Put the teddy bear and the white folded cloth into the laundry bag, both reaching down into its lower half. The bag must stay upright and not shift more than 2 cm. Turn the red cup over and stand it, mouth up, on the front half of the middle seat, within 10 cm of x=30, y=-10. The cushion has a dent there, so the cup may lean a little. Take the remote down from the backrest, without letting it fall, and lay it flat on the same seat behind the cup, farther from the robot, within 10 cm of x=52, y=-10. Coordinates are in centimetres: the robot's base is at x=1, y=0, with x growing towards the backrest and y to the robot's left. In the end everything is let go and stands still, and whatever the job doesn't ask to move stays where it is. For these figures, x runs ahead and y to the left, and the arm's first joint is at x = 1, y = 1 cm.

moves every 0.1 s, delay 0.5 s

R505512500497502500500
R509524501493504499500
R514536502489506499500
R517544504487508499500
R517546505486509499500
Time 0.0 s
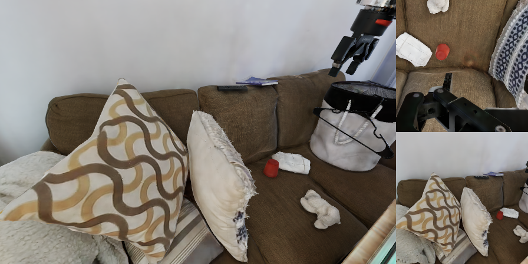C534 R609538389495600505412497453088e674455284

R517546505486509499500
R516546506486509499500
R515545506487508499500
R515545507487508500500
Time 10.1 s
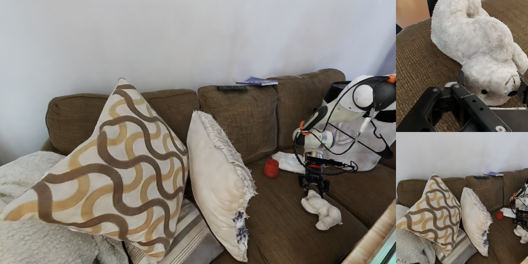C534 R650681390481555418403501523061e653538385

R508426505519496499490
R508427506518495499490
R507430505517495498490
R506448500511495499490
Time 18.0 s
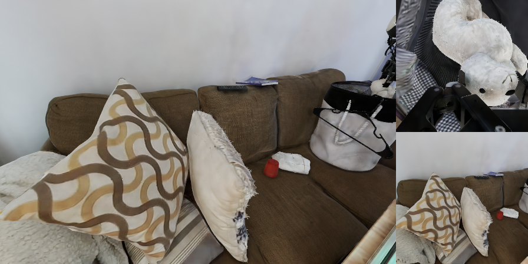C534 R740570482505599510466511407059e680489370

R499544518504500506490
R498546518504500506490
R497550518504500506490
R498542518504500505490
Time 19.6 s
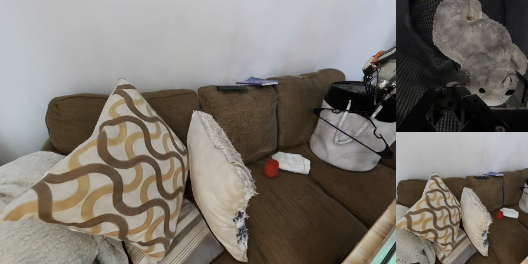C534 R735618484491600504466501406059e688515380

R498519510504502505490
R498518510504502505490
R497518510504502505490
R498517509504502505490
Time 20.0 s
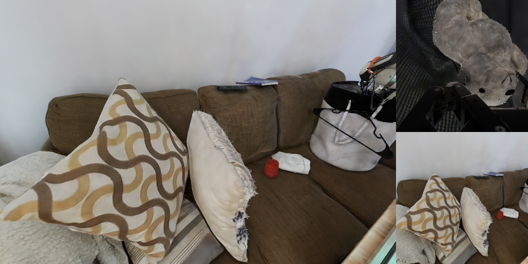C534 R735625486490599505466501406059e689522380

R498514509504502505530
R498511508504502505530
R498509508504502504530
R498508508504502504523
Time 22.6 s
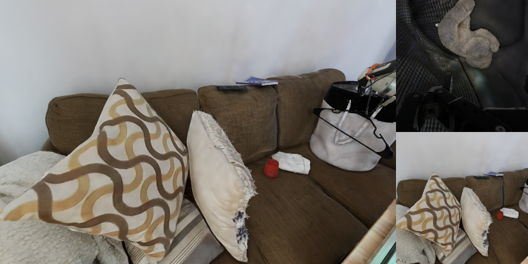C534 R734632489486599509464503407088e692532380

hold
hold
hold
hold
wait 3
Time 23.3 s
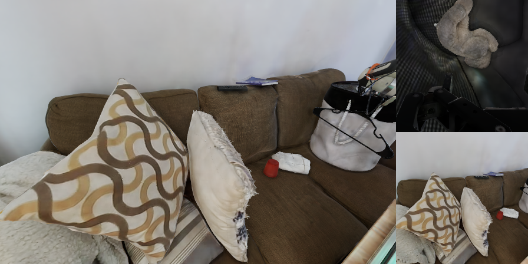C534 R734631489485599509464503407088e692531380

hold
R503487499501499499500
R505473498500499497500
R507452496500499496500
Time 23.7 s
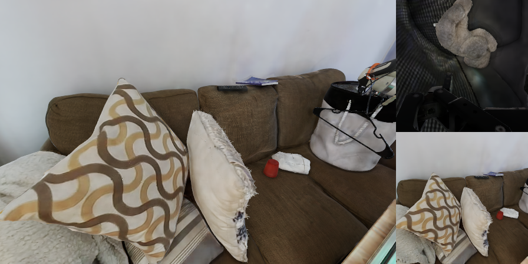C534 R734631488485599508465502407088e692530380

R508437494500500494500
R508426491500500494500
R507422487499500493500
R505421484499500494500
R504423481499500494500
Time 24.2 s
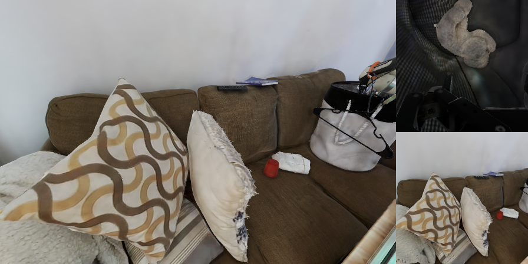C534 R735628488486599508465503406088e691527380

R502424481500500494500
R501425480501501494500
R498427480502501494500
R495429480502502494500
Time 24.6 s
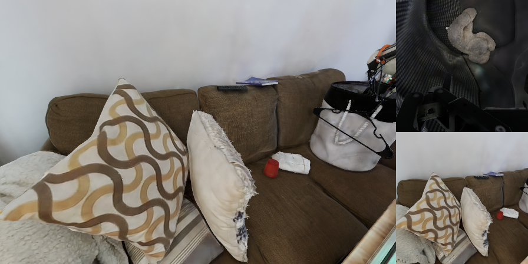C534 R739606488493599510466507406088e688512378

R486437480502505496500
R479444480501508497500
R468459480500511498500
R461469480499513499500
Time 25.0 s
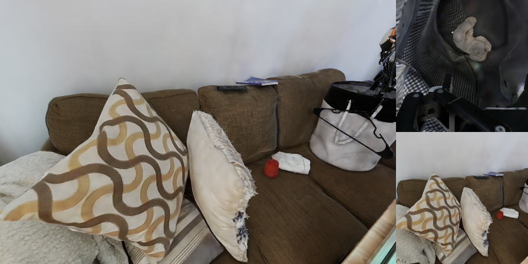C534 R741579484500599512468512406088e684494372

R464481484499512500500
R461489485499513501500
R460494486498514501500
R458496486498515501500
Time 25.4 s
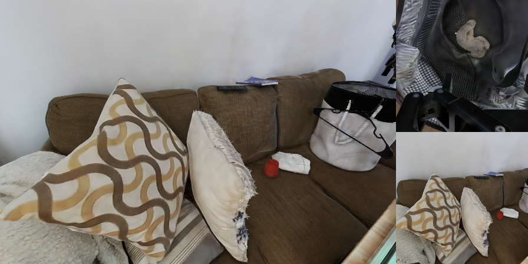C534 R739562480504599514465515408088e679482365

R469496492499512500500
R468496492499512500500
R466496492500514500500
R461496490499515501500
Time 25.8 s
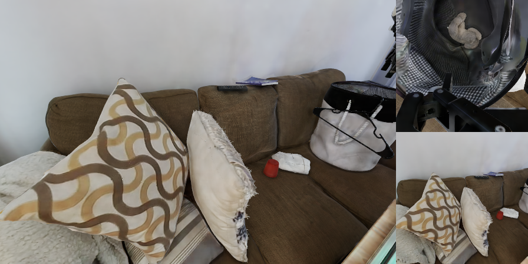C534 R727556474504599512455513412088e673473359

R467495493500513500500
R465495494500513500500
R464495493500514500500
R460495492500516500500
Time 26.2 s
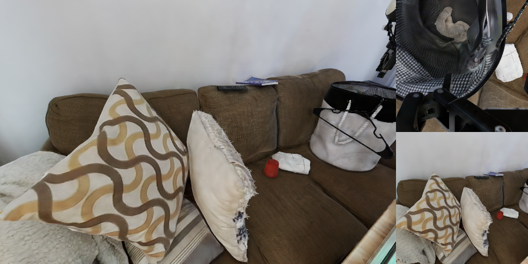C534 R715556470502600509443508418088e668469354

R468495495500513500500
R467497495500512500500
R466499494500513500500
R462501493500514500500
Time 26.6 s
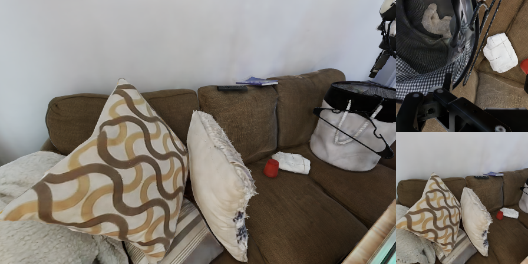C534 R703556466500600506433505426088e665465350

R471500497501511499500
R470503498502510498500
R469507499502510498500
R464511498503511498500
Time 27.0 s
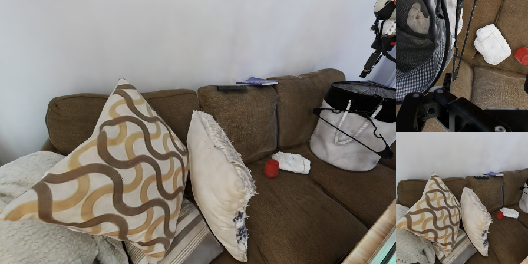C534 R691557462498600504425501434088e663463346

R462516499503510498500
R462520499504510498500
R463522499504509498500
R475515502504507498500
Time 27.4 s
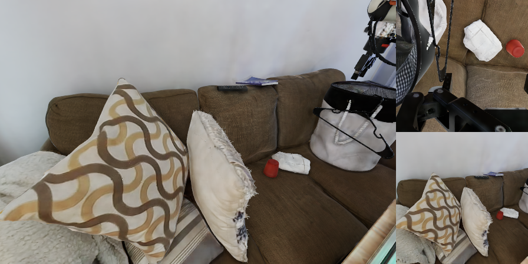C534 R681559458496600501419498441088e660461343

R476516503504506497500
R476518503504506497500
R472522503504506497500
R476518505504505498500
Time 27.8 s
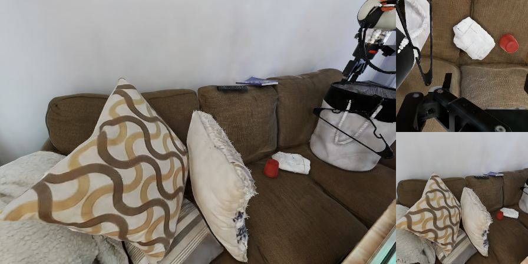C534 R669567454496600501414497448088e658460341

R475520505504505498500
R474522506505505498500
R470526506505506498500
R474522508504505498500
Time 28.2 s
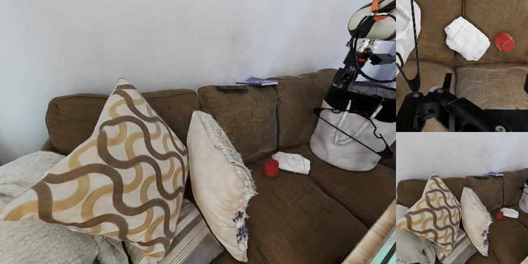C534 R662573451496600500412497452088e657460340

R473524509504505498500
R472526510504506498500
R469530509504506498500
R473525511504505498500
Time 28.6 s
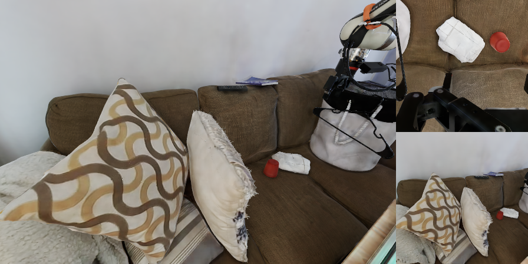C534 R653581447496600501411497455088e655460340

R472527510504505499500
R471529511504506499500
R468532509504507500500
R473526511504506500500
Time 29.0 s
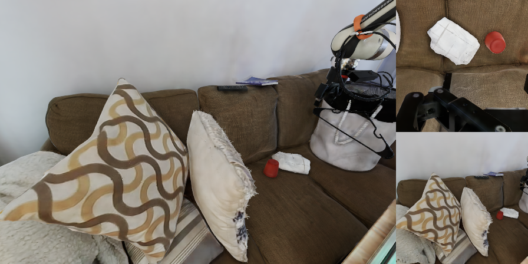C534 R646589443497600501409498458088e652461341

R473530512504506500500
R473533512504506500500
R471539512504506501500
R476531513504505501500
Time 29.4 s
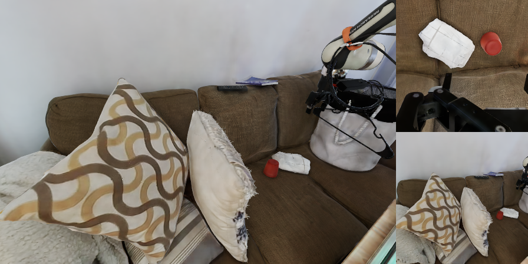C534 R639597441499600501408499461088e649463344

R478535514504504501500
R480538514504505501500
R478543514504505501500
R481535515503505500500
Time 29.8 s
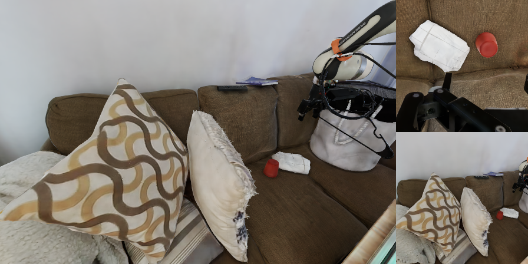C534 R632606438499600501407500464088e645466347

R482538515503504500500
R483541518504504501500e490530529
R482547519504504501500e490535532
R484540520504504502500
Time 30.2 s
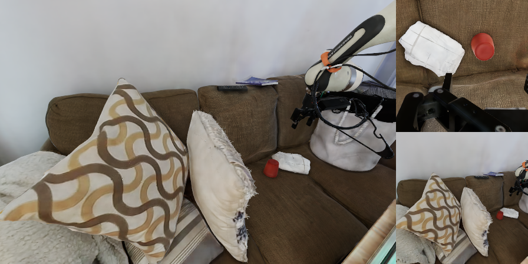C534 R628616437499600502406500466088e641470352

R485544520503504502500
R486546521503504502500
R485550521503505502500
R485543521503504502500
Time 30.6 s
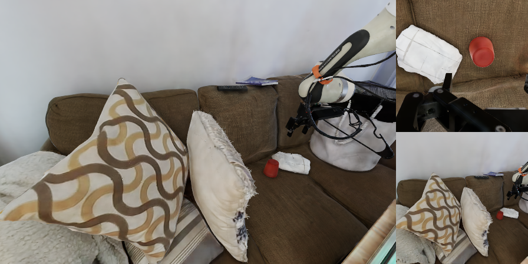C534 R625627435500600502406501467088e638475357

R484545520503504503500
R483544520504504503500
R484542520504505503500
R485540520503505503500
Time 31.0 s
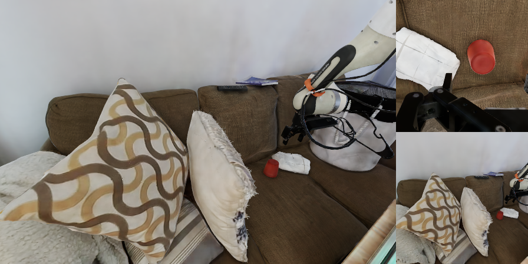C534 R624638434501600502405502468088e635482363

R486531520503505503500
R486527520503504503500
R487523519503504503500
R487521518503504503500
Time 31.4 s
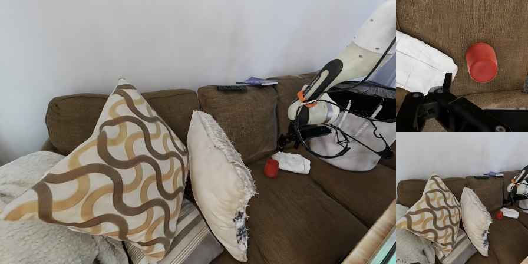C534 R622649434501600502405502468088e633490368

R487520518503504503500
R487520517504504503500
R488519517504504503500
R488519517503504503500
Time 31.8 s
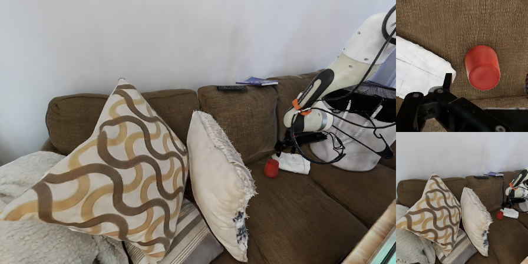C534 R622656434502600502405502469088e632496371

R488518516503504503500
R488515517503504504500
R488512517503504504500
R489510517503504504500
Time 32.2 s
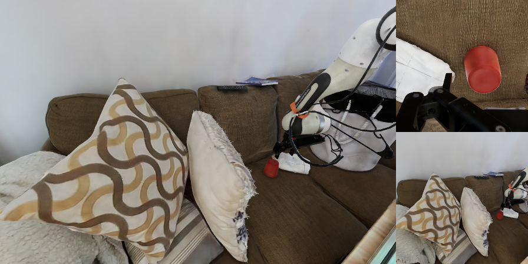C534 R621659434502600502405502469088e631499372

R489509517503504503500
R489508516503504503500
R489508516503504503500
R491508513503503503500
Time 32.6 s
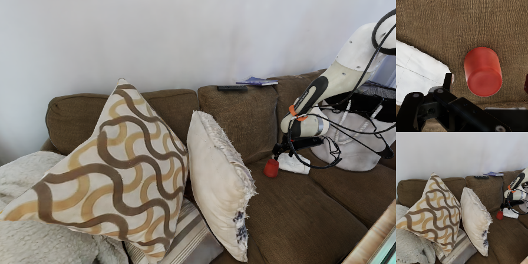C534 R621661434502600502405502469088e630501373

R495507510502502502500
R498504506
R499501503
hold
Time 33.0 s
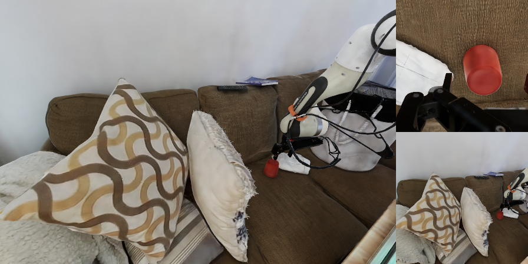C534 R619662436501600503404502471088e631502374

R499497499
R500497498
R501498497
R501498497
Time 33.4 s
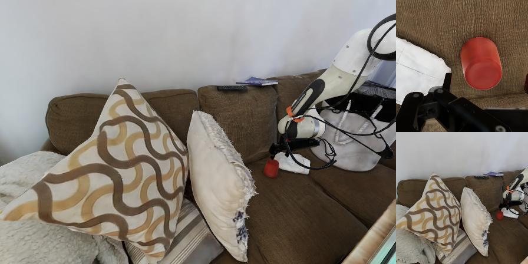C534 R618664438499600505404500473088e631505375

R501498497
R501498497
R501498497
R501498497
R501498497
R501497498
R500497499
R500497500
R500498500
hold
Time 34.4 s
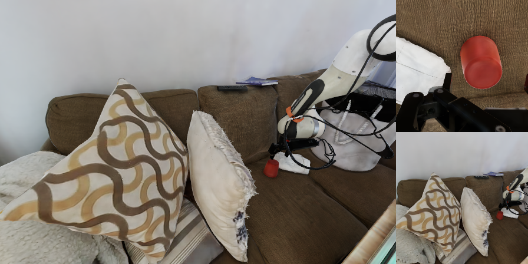C534 R618664438499600505404500473088e631505375

hold
hold
hold
hold
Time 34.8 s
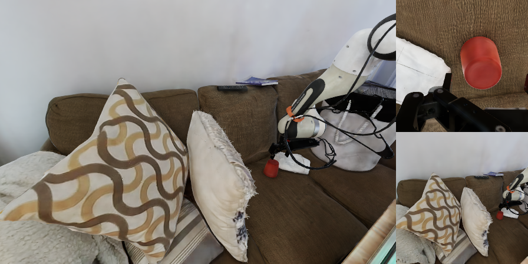C534 R618664438499600505404500473088e632504375

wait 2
R500508502503500501500
R499515503507500502500
R497527504512500503500
R495538504515500504500
R495545504516500506500
R497547506517500506500
R498546509517500507500
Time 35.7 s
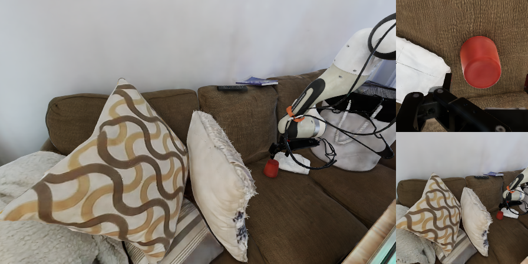C534 R618663438499600506404500473088e631505375

R498544513517499507500
R496541516515499506500
R495538517512499505500
R494531517508499504500
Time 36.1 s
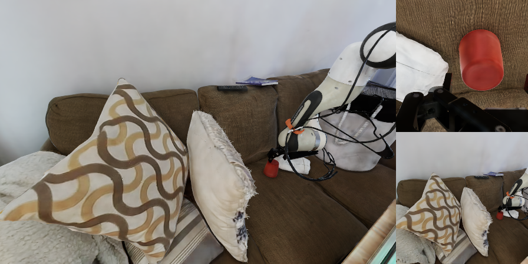C534 R617672438495597523404502473088e632514378

R492525517506499504500
R493517515504499504500
R494512512503499503500
R496509509502499503500
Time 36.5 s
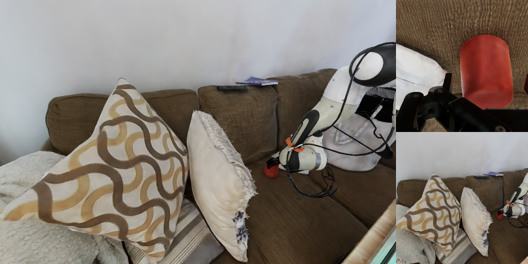C534 R618682439492592537404502473088e635527381

R497507507
R497507506
R497507505
R498507504501500502460
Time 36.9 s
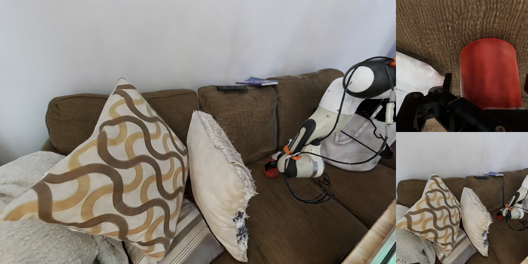C534 R616686442491591541404502473088e635534382

R499506503500500501460
R499503501500500500460
R498501500500500500460
R498500499500500500460
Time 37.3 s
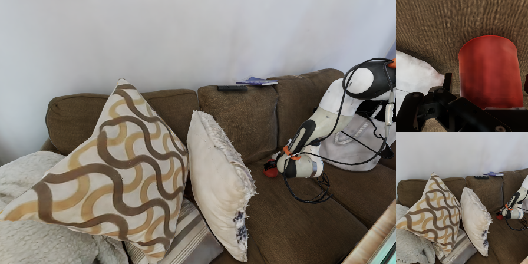C534 R616687443489590541404501473088e636536382

R499500498499500500460
R500500498499500500460
hold
hold
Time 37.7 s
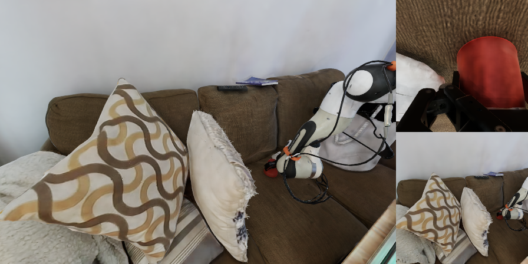C534 R616688444489590542404501473071e638538383

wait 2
R501494497498500499490
R501488497496499499490
R506475492492499497490
R511463487487498496490
R520450479482498494490
R528441473478498492490
R531441470478499492490
R530443469480499493490
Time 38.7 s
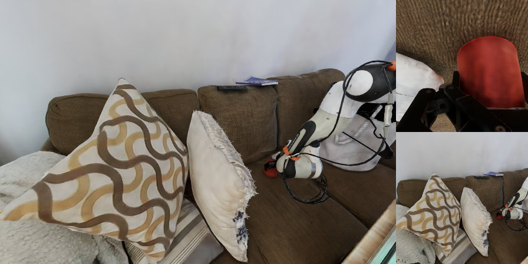C534 R615688443488591541404500472071e638535382

R522457474486500494490
R514472479492501496490
R509484484496501497490
R506491487497501497490
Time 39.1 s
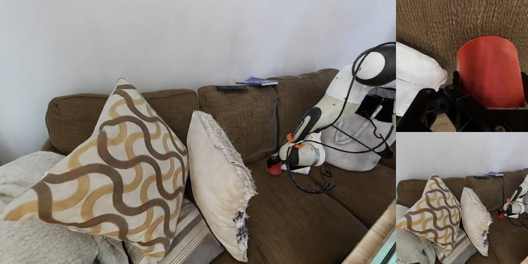C534 R618680441491596527405499469071e638523382

R506493491498501498490
R505492495499502498490
R504491497
R503492498
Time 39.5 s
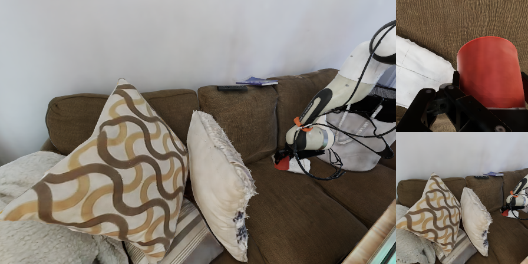C534 R623669436494599515405499468071e640509379

R501494499
R501497499
hold
R501502500
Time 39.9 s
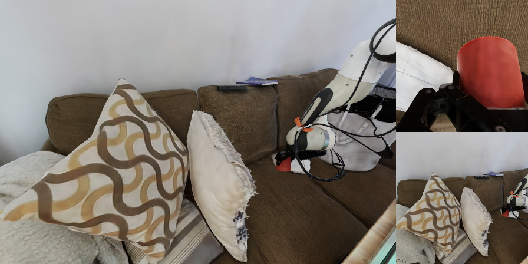C534 R624669434496599513405500469071e639507379

R500503501
R499502501
R499502502
R499502502
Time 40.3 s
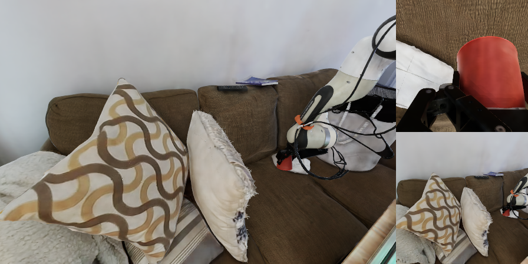C534 R625667433496599513405501470071e638505377

R499502502
R499502502
R499502502
R499502502
R499502502
R499502502
R499502502
R499502501
R500502501
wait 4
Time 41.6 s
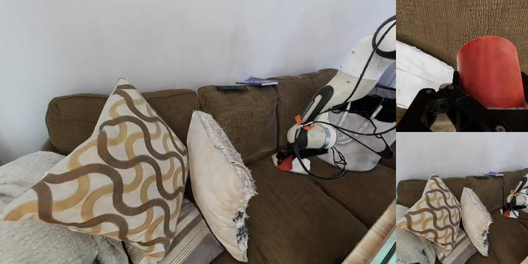C534 R625667433497599513405501470071e638505378

hold
R499500494495500499490
R499500488491501498490
R498500480484502497490
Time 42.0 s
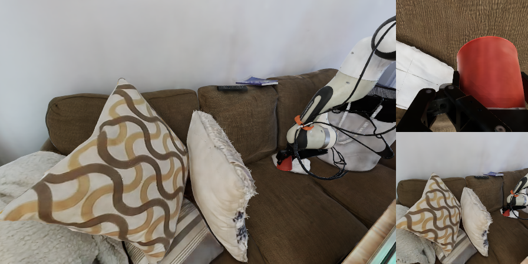C534 R625667434497599513405501470071e638506378

R497498475480503495490
R497495472477504494490
R496493470476505493490
R495492468475506492490
R496493468475506492490
R498494468474506491490
